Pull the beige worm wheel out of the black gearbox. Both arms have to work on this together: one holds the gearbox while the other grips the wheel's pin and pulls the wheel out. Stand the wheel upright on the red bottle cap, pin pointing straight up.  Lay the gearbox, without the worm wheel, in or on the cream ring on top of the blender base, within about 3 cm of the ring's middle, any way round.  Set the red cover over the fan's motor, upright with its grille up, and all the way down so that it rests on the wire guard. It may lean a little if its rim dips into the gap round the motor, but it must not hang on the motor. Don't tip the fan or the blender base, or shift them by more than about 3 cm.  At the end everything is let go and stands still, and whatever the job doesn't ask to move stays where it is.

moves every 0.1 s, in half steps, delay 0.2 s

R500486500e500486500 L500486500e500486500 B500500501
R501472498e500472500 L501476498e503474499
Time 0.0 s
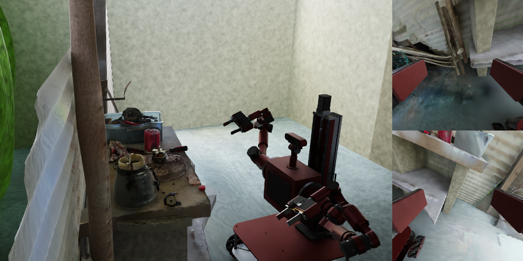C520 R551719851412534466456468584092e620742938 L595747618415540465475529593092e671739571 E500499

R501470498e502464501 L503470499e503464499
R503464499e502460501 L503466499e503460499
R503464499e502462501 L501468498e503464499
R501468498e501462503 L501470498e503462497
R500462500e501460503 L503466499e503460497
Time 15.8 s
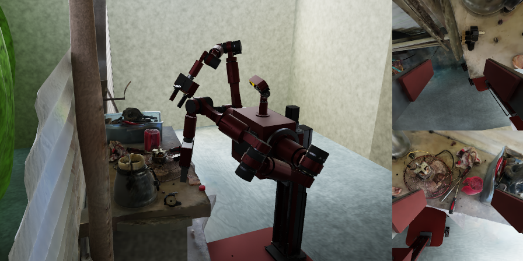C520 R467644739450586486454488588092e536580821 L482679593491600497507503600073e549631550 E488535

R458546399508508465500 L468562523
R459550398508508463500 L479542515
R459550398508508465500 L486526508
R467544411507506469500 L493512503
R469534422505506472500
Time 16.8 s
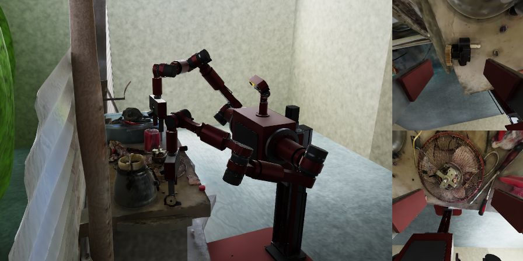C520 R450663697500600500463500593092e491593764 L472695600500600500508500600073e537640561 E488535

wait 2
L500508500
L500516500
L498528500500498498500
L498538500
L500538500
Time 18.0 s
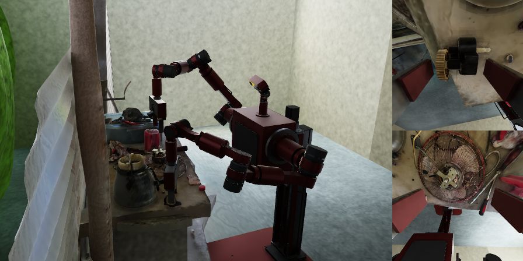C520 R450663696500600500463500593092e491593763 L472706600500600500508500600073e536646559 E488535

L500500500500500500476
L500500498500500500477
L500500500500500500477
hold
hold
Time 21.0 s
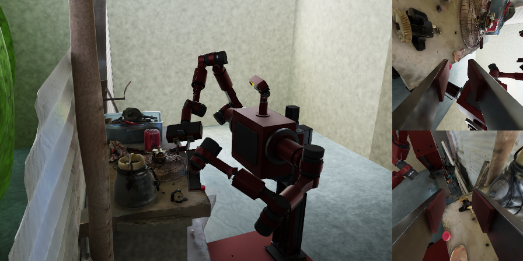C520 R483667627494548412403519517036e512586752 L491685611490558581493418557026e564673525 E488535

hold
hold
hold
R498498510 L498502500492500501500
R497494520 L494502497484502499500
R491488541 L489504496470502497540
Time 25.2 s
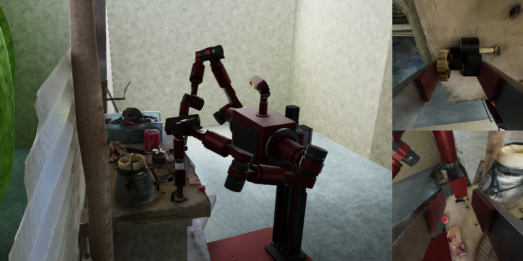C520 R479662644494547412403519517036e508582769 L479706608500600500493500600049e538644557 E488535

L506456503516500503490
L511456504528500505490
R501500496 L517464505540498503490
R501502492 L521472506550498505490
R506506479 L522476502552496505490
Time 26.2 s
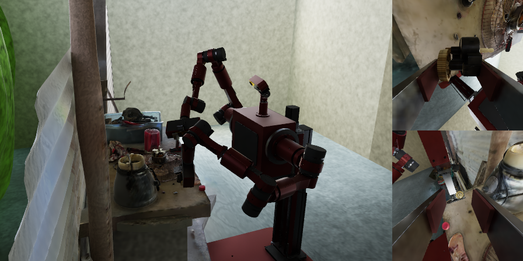C520 R481664636494547412403519517036e511583760 L487689610494579561492438578049e555660533 E488535

R508512465 L512488502530498503490
R506506479 L508494501516498501490
R502502490 L504496501508500499490
hold
hold
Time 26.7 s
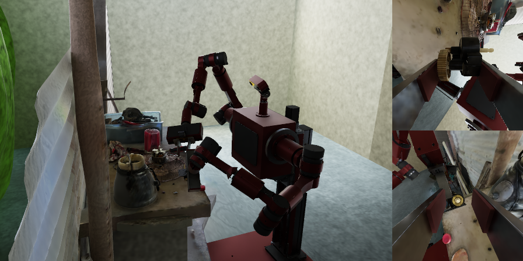C520 R483667626495547412403519516036e512587751 L491685611491558581492419558049e563673526 E488535

hold
hold
R503508494500500500489e510502488
R504516490500500500489e514504478
R505528483502500500500
R506538475504500501500
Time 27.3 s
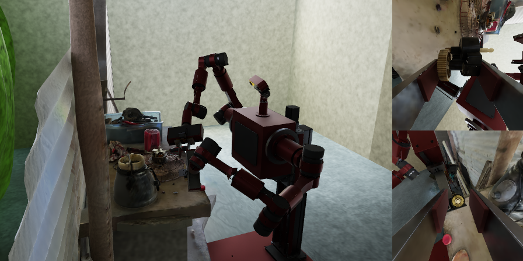C520 R483668625495547412403519516028e512587749 L491685612491558581493418557049e564674525 E488535

R506536477
R505532481
R502522486
R502514490
R501506496502500500474
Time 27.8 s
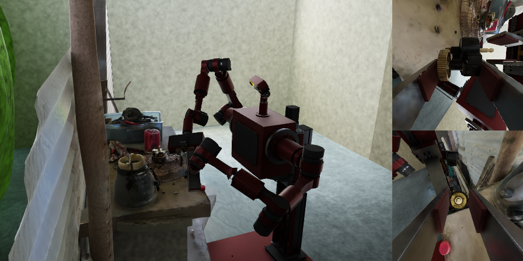C520 R484677620495549413403518516026e515591740 L491685612491558581493418557049e564674525 E488535

R502502500502500500474
R500498500
hold
hold
hold
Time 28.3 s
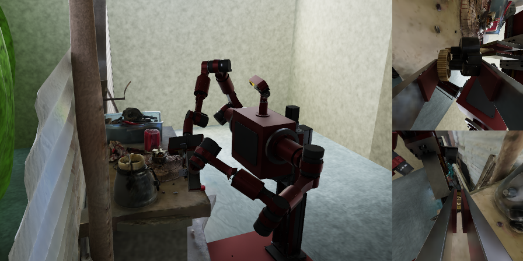C520 R485678619494549413403518517005e515592739 L491685611491558581493418557049e564674526 E488535

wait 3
R499494504
R499486508
R498478514
R497472518
R498476514
R498482510
R499490506
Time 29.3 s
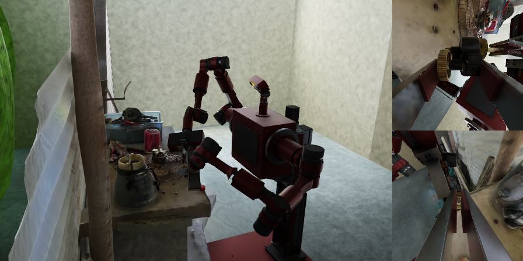C520 R484674622495549413403518517005e514590743 L491684612491557582494418557049e563674526 E488535

R500496502
hold
hold
R500500500502502500497 L504496487495500505490
R500500502506502499497 L507492473490500509490
R499500504514504500497 L511480449481500515490
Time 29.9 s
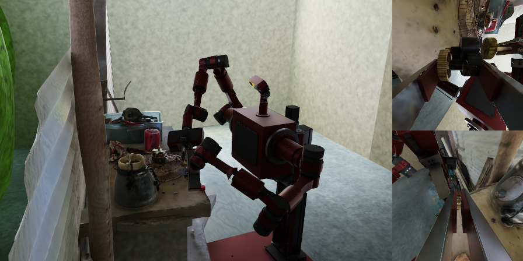C520 R484672623494550413403518517005e512589746 L491685611491558581493418557049e564673525 E488535

R497500506520506501497 L516472432474500522490
R497500508524508500497 L497456435467500529490
R497500508528510501497 L478442441460500534490
R505502509526508500497 L449428467455500537490
R507508515526508500497 L427418487453500539490
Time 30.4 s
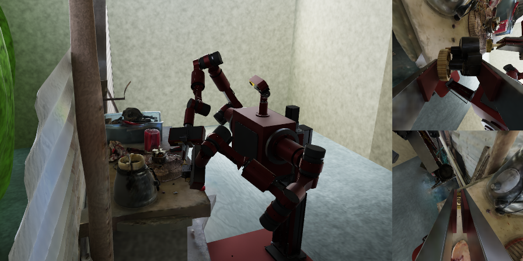C520 R484672624489564424404514525005e505590750 L492677596478572566507434575049e569663523 E488535

R518520523524506500497 L417412498450500540490
R528528527520506499497 L413412501450502540490
R539536533516506501497 L420420502455502535490
R546540536514504500497 L430430504462500532490
R550542539514502500497 L453450504474500522490
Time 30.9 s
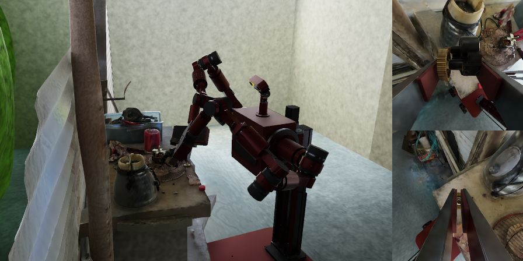C520 R488677630485579440406508533005e505591748 L472656593450581531524479595049e561642532 E488535

R548542539512504502497 L471470503483500513490
R550542539512504502497 L486484500493500507490
R550542539514504502497 L498496500
R541536533512504500497
R536532529510502500497
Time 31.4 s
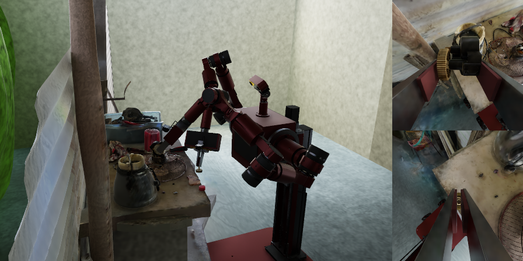C520 R501688640483585450407503537005e517588746 L462647593438576517526500597049e558633539 E488535

R525522521506502501497
R516514513504500501497
R507506505
hold
hold
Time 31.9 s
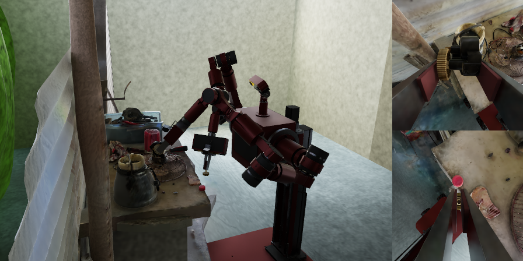C520 R508695645482588456408500539005e524587744 L462646593438576517526500597049e557633539 E488535

hold
R497502495 L484500511
R494504487 L468502521
R489508472 L440508540
R483512458 L415510556
R483516456 L404514564
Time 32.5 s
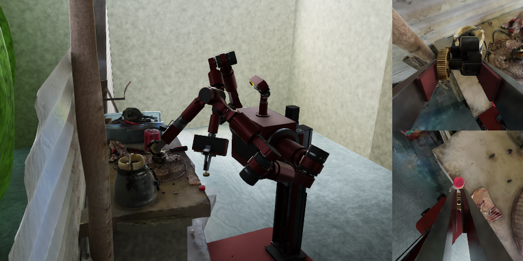C520 R508695643482588456408500539005e523588742 L457646596437576517525500597049e554633544 E488535

R484518463 L405514567
R490520476 L428522554
R496520487 L446530539
R499516496 L472536522
R500510500 L493542507
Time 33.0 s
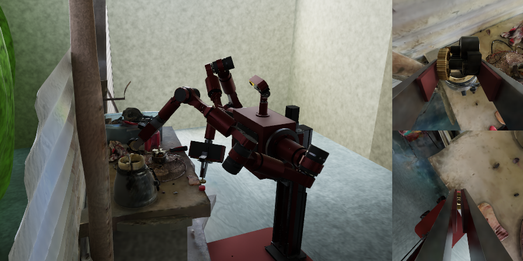C520 R504700634482588457408500539005e520594734 L435651612438576517526500597049e540632562 E488535

L500540500
L500536498
L500526500
L500516500
L500508498
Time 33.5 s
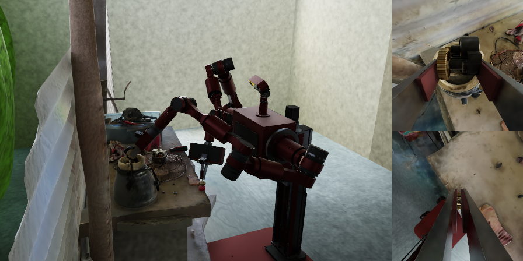C520 R504701634482588456408500539005e520594733 L432661613438576517526500597049e538637562 E488535

hold
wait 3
R500502500
R500504500
R500504498
R500504498
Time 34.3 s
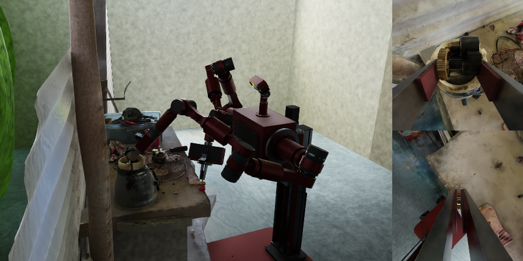C520 R504702634482588456408500539005e520595733 L432662613438576517526500597049e538638561 E488535

R500504500
hold
R500504500
R500504500
R500504500
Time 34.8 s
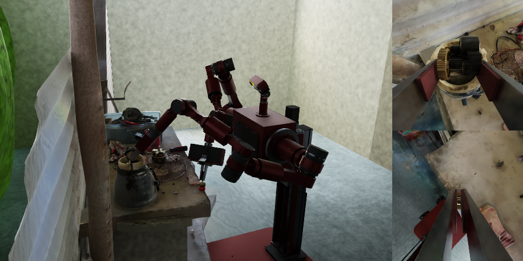C520 R504703634482588456408500539005e520595732 L432662613438576517526500597049e538638561 E488535

R500504498
R500506498
R500500500
R500500500
hold
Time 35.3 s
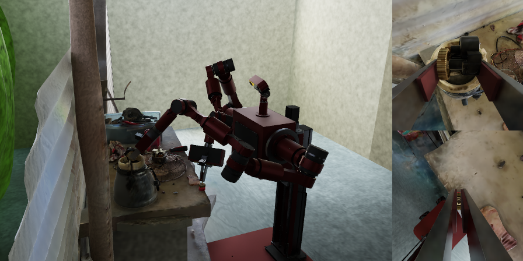C520 R503703633482588456408500539005e520595732 L432662613438576517526500597049e538638561 E488535

R500498500
R500496502
hold
R500500500500500500525 L500500500500500500516
R502500500500500500525 L500498502500500500516
R500500500500500500508 L500500500500500500505
L500500500
hold
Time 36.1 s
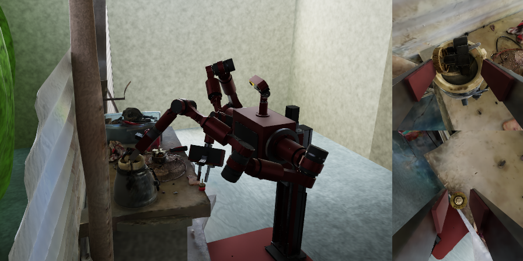C520 R504704633482588456408500539029e520595732 L432662613438576517526500597065e538638561 E488535

hold
R500490500 L504492499
R500480500 L509484497
R494460511500506500500 L517468493
R488444520502512498500 L526454492
R475430540505524497540 L542448479
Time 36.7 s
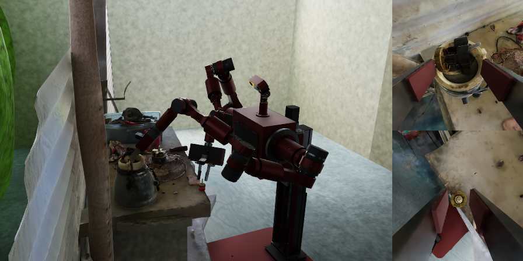C520 R504701634482588457408500539029e520594733 L433661612438577516525500597065e539637560 E488535

R463424559505532497540 L556448467
R457424570507538495539 L567460453
R454424579507544495523 L577472442
R450440587505548493500 L580476435
R448452590505552493500 L583480433
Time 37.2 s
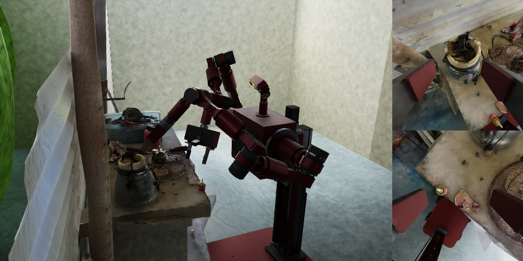C520 R495683649474591468423500563090e522586745 L448649604438577516526500597065e547632551 E488535

R443470596506556491500 L571484443
R440484601504558489500 L561486450
R441494605502558488500 L543490465
R441498607502562486500 L526492478
R441500605502560486500 L512496492
